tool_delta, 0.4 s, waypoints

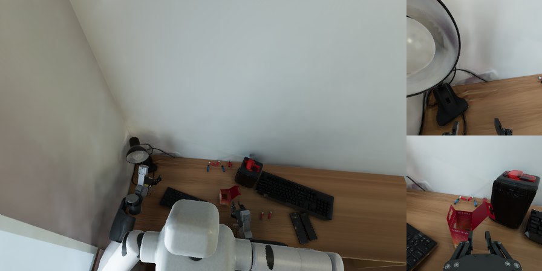R 215 1231 351, -15 29 94, 99 1 16, 22. L -258 1235 514, 17 58 80, 98 0 -21, 70. Camera 1362, 2 84 54, 100 -3 0

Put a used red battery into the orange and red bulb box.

R407625464478452507499 L500500500500500500501
